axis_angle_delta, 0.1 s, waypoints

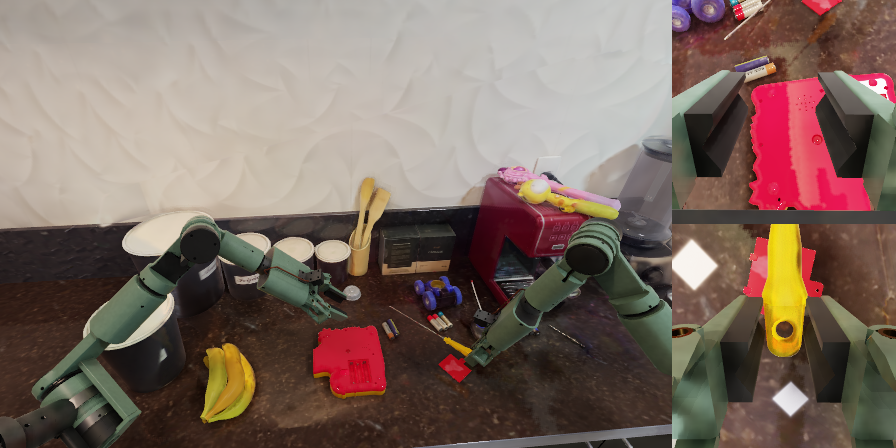R 538 -303 77, 20 22 -95, 75 -66 1, 20. L 603 -9 163, 9 -74 -67, -99 1 -14, 35. Base. Camera 98 -2 690, 85 0 -53, -1 -100 -1

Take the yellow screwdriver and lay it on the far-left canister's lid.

right position: 0.8 2.6 0.3; rotation: 0.06 -0.13 0.99 5.0; gripper: 0.0
left position: -0.3 -0.2 -0.8; rotation: 0.20 -0.96 -0.17 1.1; gripper: 3.5
base: 0.0 0.0 0.0
